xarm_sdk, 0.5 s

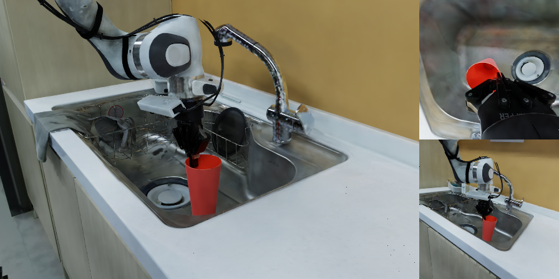R 640 128 252, -1 -13 -99, -2 99 -13, 4. Camera 183 -538 663, 56 73 -40, 79 -61 0
arm.set_servo_cartesian([640.2, 128.4, 251.8, -172.4, -0.8, -178.7])
arm.set_gripper_position(39)

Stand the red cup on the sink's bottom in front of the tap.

arm.set_servo_cartesian([645.8, 127.1, 230.1, -171.1, -0.2, -180.3])
arm.set_gripper_position(0)
